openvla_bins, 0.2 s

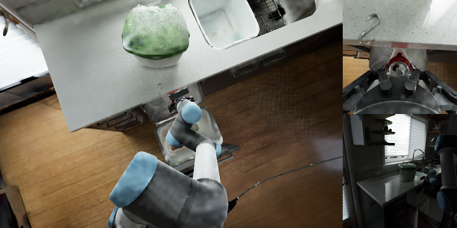R 37 -65 981, -15 -22 96, 90 -42 5, 63. Camera 919, 0 -13 -99

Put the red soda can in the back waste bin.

135 125 161 136 124 131 189
